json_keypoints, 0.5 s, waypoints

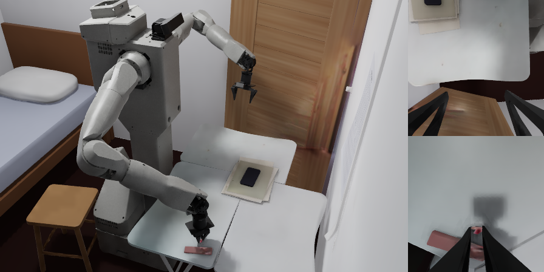R 455 -471 16, 1 1 -100, 69 72 1, 18. L 389 366 235, -2 -34 -94, -100 6 0, 89. Camera 860 -1506 1301, -29 77 -56, 94 35 0
{"right": {"points": [454.3, -471.6, 135.5, 442.3, -484.3, 15.3, 468.6, -457.0, 15.7]}, "left": {"points": [392.3, 407.1, 347.5, 334.7, 369.2, 235.1, 444.0, 362.8, 234.6]}}

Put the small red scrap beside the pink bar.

{"right": {"points": [454.8, -471.3, 135.5, 436.5, -490.0, 15.3, 474.4, -451.3, 15.7]}, "left": {"points": [391.7, 408.4, 347.2, 333.8, 370.0, 235.0, 443.6, 362.8, 234.8]}}
